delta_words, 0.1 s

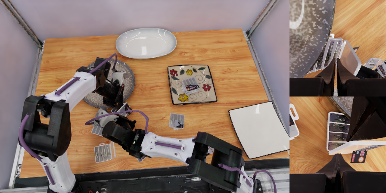R -87 773 236, -35 60 72, 54 -50 68, 0. L -97 760 279, 53 85 -3, 80 -51 -33, 0. Camera 795, 0 91 40, 100 0 0

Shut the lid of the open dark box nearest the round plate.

R right 1 down 6 near 2 tipnear 1 L left 5 up 3 away 5 tipaway 1 ccw 1
